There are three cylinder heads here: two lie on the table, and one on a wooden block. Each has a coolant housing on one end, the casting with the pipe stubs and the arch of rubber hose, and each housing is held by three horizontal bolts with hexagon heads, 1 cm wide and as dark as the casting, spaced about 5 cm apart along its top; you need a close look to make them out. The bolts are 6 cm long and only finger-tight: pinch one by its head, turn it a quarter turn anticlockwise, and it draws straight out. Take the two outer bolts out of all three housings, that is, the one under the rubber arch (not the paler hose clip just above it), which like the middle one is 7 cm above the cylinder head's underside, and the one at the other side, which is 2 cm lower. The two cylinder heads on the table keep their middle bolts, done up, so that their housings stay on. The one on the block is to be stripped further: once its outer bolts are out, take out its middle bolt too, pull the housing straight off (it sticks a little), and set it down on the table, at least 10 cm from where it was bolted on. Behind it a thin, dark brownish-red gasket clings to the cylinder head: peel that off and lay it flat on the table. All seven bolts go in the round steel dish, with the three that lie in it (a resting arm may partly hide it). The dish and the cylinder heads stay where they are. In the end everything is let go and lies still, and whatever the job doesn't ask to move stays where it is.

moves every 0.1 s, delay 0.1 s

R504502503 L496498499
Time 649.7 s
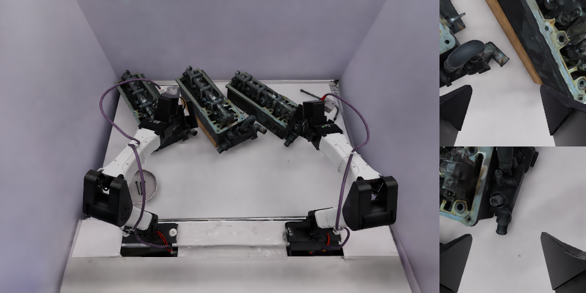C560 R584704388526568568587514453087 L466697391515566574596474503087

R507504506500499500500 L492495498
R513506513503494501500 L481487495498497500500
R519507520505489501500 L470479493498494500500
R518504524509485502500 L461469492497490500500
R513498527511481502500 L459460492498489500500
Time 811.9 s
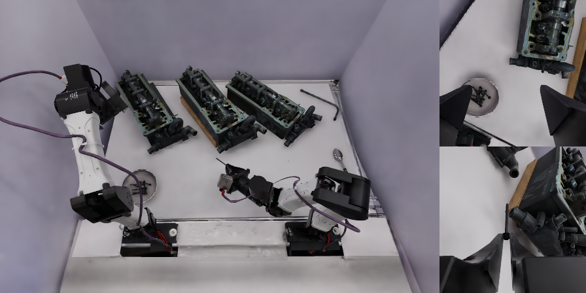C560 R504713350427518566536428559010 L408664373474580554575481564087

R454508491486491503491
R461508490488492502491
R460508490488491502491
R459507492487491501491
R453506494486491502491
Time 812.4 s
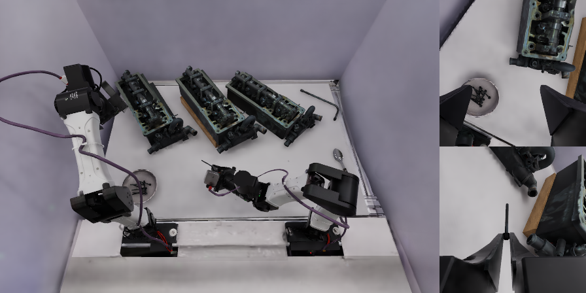C560 R489714350422523558532436569010 L408664373474580554575481564087

R461505494488493501491
R462505494488493501491
R462508494487492500491
R455506495486491501491
R463506495487493501491
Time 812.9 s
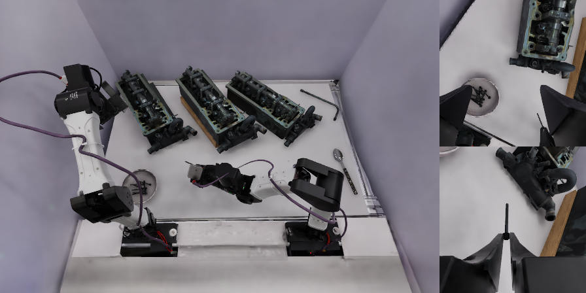C560 R473713350417527548527444579010 L408664373474580554575481564087

R464506495487493501491
R463506495486492500491
R456505496485491501491
R464504496487493501491
R465505495486492500491
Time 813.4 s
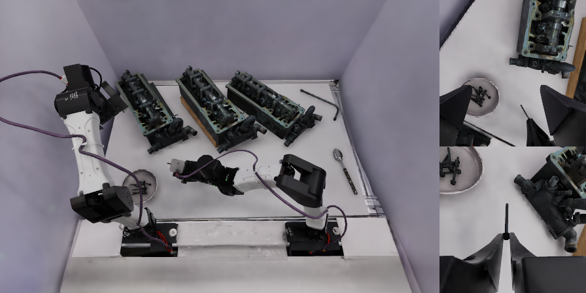C560 R456712350412530536520455587010 L408664373474580554575481564087

R465507496486492500491
R457504498485491501491
R467505498487493501491
R468509492487494499491
R467512487487495498491
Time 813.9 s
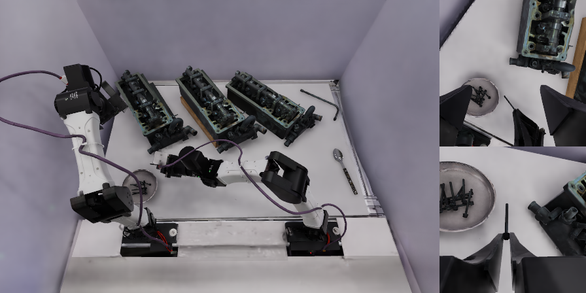C560 R441711350408532525513465593010 L408664373474580554575481564087

R465511486488496498491
R468517481489499497491
R474522473491501496491
R477522469493502496491
R482519474495503497491
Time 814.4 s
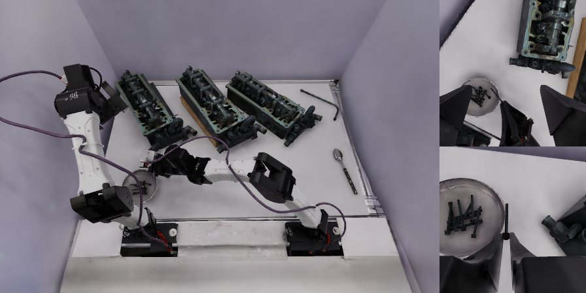C560 R430715348409535520510474596010 L408664373474580554575481564087

R487516483496504498491
R491513492497505499491
R492511496498505499491
R492511494498504499491
R492510491498503500491
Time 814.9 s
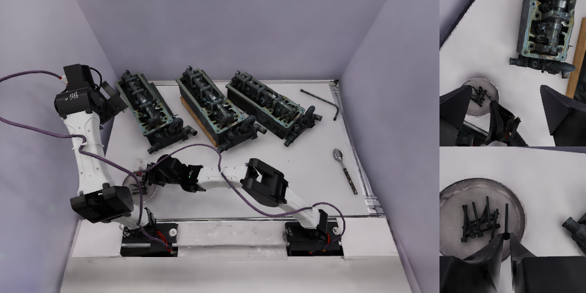C560 R426720343410539521512476596010 L408664373474580554575481564087

R493509490498502500491
R494508491
R493508493
R493506495
R494504495
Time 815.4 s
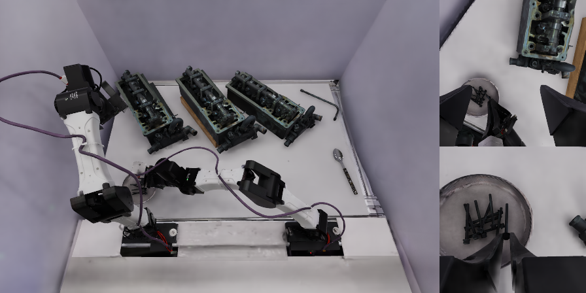C560 R425724342411540521512476596010 L408664373474580554575481564087

R495501494
R495498494499502502491
R495498494499502502491
R495498494499501502491
R495498494
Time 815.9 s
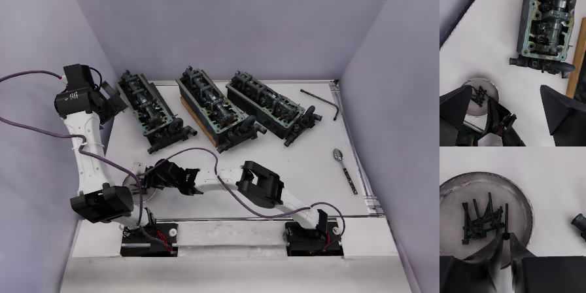C560 R425725341412541522513476596010 L408664373474580554575481564087

R496498497
R497499500
R498498502
R499498502
R500498501
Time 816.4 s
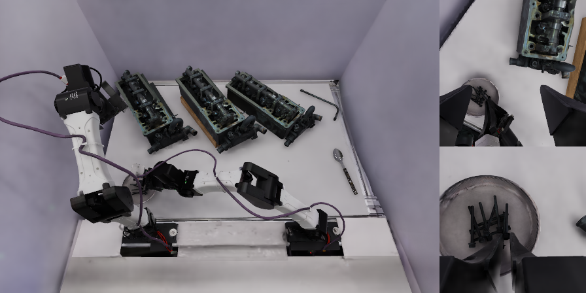C560 R423725340411540522514477596010 L408664373474580554575481564087

R500498501
hold
hold
hold
R501499501500500500514
R501499501500500500513
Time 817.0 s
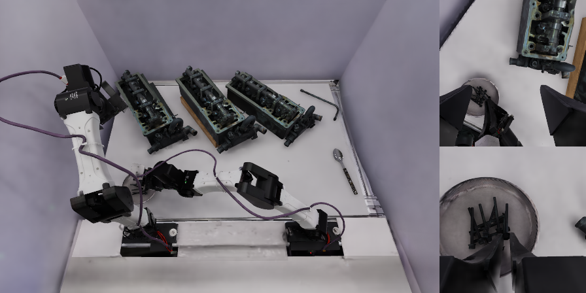C560 R423725340411540522514477596010 L408664373474580554575481564087

R501494501500500500512
R501488501
R502474501
R502460501499501500500
R513448505498503503500
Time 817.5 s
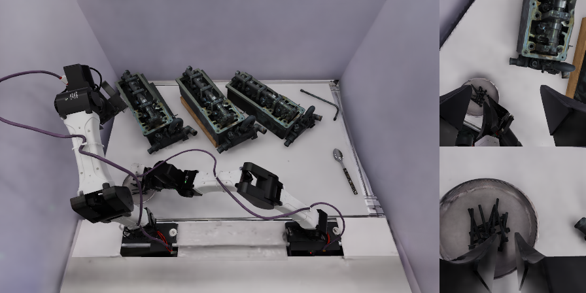C560 R423724340411540522514477596022 L408664373474580554575481564087

R523437509496505505500
R536437512495507508500
R545446515494509509500
R549462517494510509500
R549477518493510509508
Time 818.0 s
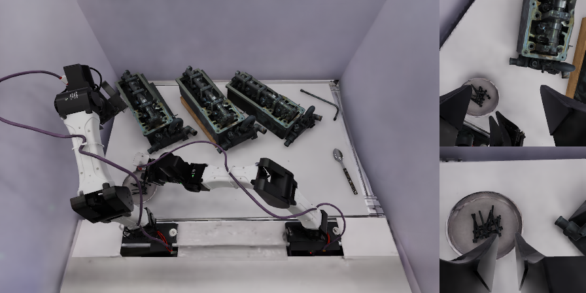C560 R431707341410535525520482596022 L408664373474580554575481564087

R549485515494510510508
R550485512494509511506
R538481509496507510500
R537477509496507512513
R539476509497508512513
